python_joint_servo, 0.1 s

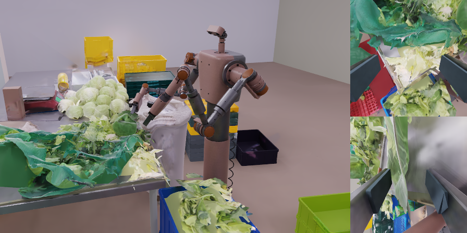R joints 104 -55 -76 -78 81 78 3, 493 -455 35, 54 63 -56, -11 -61 -78, 44. L joints -136 -84 94 -112 -32 122 10, 579 366 290, 48 -34 -81, -59 -81 -1, 77. Camera 942 1740 825, -32 -88 -34, -94 34 0
right.servo_j([1.814, -0.966, -1.332, -1.363, 1.409, 1.367, 0.060])
right.gripper.move(0.044)
left.servo_j([-2.370, -1.464, 1.636, -1.962, -0.559, 2.134, 0.172])
left.gripper.move(0.077)

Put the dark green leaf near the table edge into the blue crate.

right.gripper.move(0.038)
left.gripper.move(0.078)
